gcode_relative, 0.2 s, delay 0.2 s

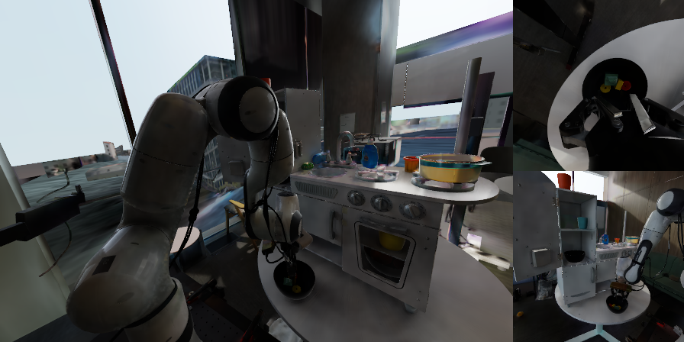R 438 -80 96, 0 0 -100, 88 48 0, 48. Camera -75 -370 681, 75 61 -24, 60 -79 -11

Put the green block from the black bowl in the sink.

G91 G1 X-0.1 Y0.1 Z-0.7 A0.0 B0.0 C0.0 S48.1
